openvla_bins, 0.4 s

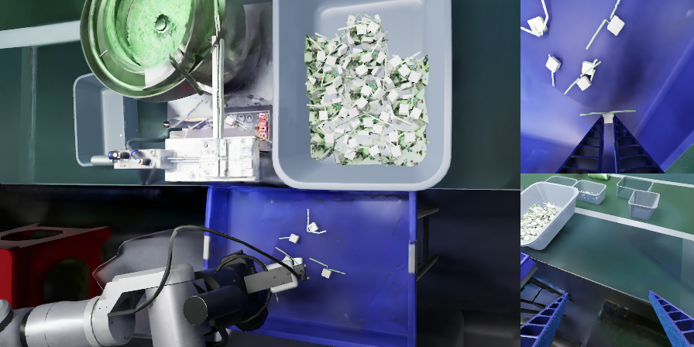R 461 83 509, -4 -72 69, 85 -39 -36, 103. L 11 194 949, 47 5 88, 28 94 -21, 13. Camera 856, -41 -2 -91

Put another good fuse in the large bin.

128 128 128 128 128 128 255 176 53 46 175 164 148 0
